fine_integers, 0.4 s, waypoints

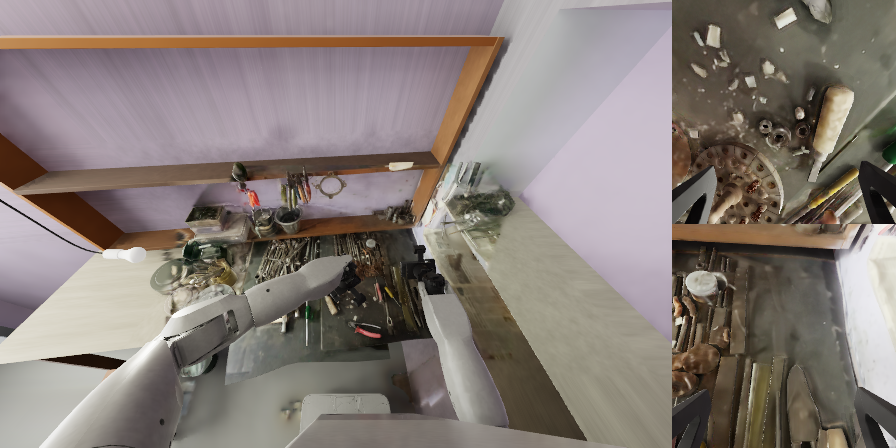R 601 -284 200, 79 -8 -61, 1 -99 14, 89. L 499 24 135, 0 -1 -100, -62 79 0, 89. Base. Camera 155 61 924, 69 0 -73, 0 -100 0
60053,-28410,19958,27129,1021,13295,8923,49871,2413,13523,10294,-29662,78,8886,0,0,0

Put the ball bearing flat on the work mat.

60070,-28406,19934,27136,1020,13279,8921,50627,2598,12772,7722,-30793,-60,8160,-17,42,-2
